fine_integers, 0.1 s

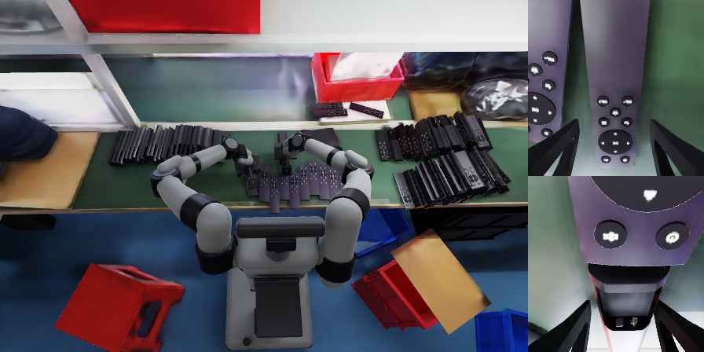R 526 -84 13, 34 -1 -94, 2 100 0, 50. L 415 80 39, 1 0 -100, -19 98 0, 58. Camera -184 47 1194, 45 -3 -89, -4 -100 1
52628,-8422,1312,211,27898,-103,5017,41532,8000,3895,-3071,31196,-53,5774

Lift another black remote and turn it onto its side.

52471,-8154,1390,92,27920,-40,5020,41464,7921,2267,-3241,31249,-167,5786
